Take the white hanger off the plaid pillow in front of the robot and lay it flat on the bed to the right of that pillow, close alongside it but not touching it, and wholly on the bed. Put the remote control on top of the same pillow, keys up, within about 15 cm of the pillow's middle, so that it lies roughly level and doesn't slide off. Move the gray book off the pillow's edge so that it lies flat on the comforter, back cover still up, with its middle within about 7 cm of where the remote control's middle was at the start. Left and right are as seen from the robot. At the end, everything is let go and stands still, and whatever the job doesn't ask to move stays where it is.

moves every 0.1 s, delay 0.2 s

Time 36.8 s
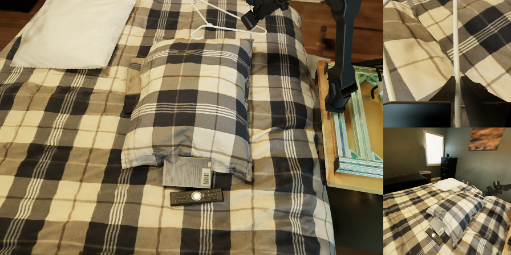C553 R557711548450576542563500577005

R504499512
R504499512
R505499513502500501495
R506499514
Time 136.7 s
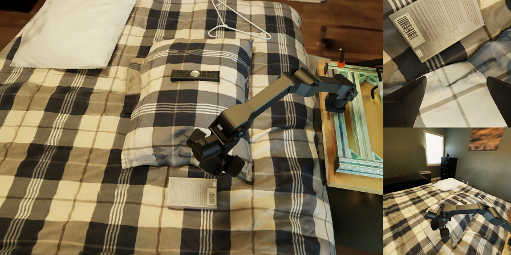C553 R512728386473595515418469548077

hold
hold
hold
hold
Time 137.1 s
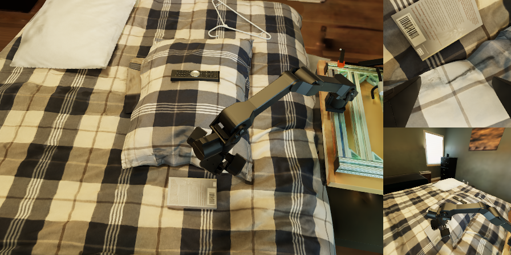C553 R512727386473595515418469548083

hold
hold
hold
hold
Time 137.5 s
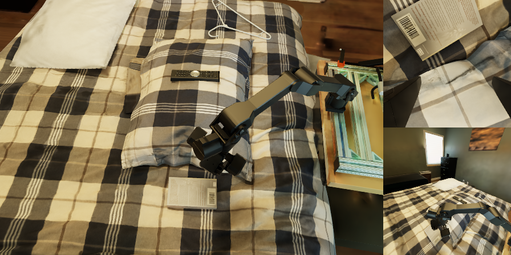C553 R512727386473595515418469548083

hold
hold
hold
hold
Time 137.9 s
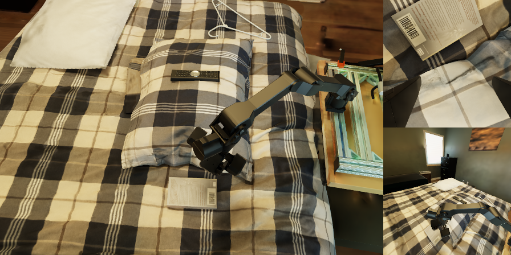C553 R512727386473595515418469548083

hold
hold
hold
hold
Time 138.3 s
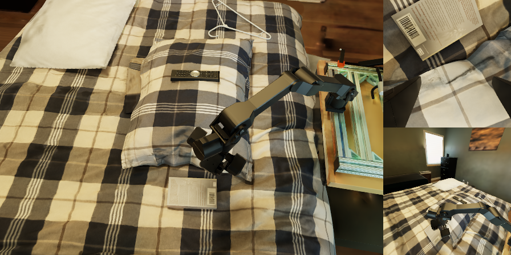C553 R512727386473595515418469548083

done
